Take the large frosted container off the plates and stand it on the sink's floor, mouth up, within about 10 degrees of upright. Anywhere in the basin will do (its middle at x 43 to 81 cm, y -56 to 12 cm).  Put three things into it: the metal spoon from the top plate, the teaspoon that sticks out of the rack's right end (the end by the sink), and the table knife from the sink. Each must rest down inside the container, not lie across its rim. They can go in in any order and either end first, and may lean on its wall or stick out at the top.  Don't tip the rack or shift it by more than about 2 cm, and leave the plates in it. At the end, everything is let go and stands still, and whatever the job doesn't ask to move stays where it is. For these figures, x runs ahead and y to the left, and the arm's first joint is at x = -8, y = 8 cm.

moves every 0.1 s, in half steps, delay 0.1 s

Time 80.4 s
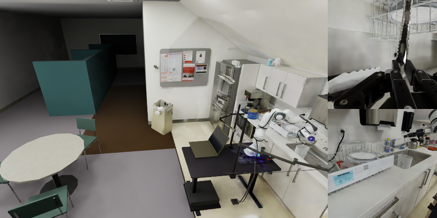C526 R983819731560528575422498563017e848741721

R491492505
hold
hold
R505504497
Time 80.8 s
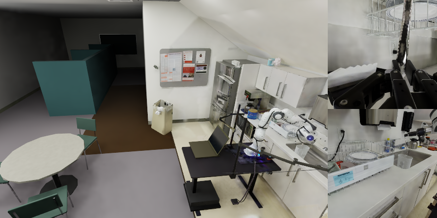C526 R981817733560527575422499563017e846740722

R505502497
R506502499
R506502499
R506502499
R506502499
R506502499
R506502499
R506500499
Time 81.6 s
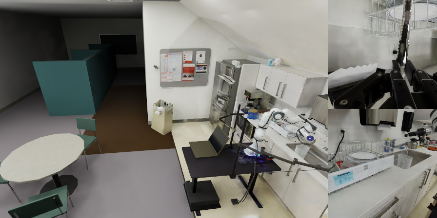C526 R981818732560527575422498563017e846740722

R504500500
hold
hold
hold
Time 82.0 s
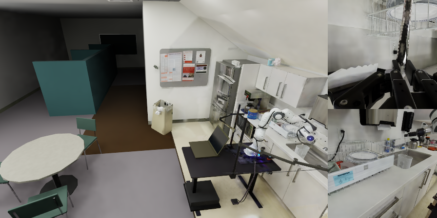C526 R982818732560527575422498563017e847740722

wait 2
R493528497
R488554496
R482580494
R477596493
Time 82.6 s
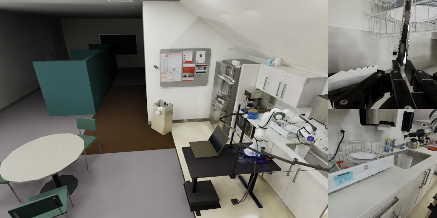C526 R981823732560527575422499562017e849741721

R475600494
R475598494
R476594496
R479592496
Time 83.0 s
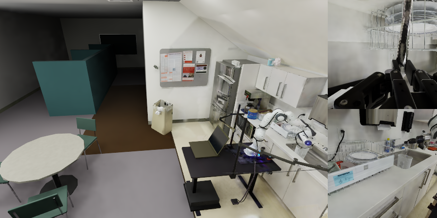C526 R979836731560528575422499562017e854743717

R482590497
R486590499
R489564502
R494558501
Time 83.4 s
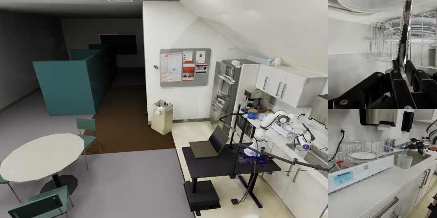C526 R976851730560528575422499562017e860748713

R497552502
R500548500
R503536501
R503532501
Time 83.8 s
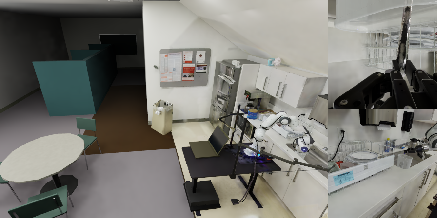C526 R976859730560528575422498562017e864751711

R504528500
R503524501
R503522501
R503520501
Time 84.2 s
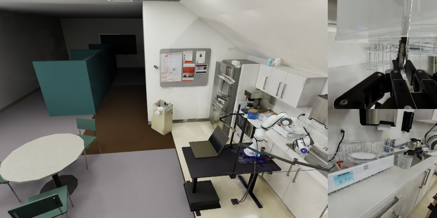C526 R976863730560527575422499562017e866753709

R503520501
R502520499
R502518499
R502512499
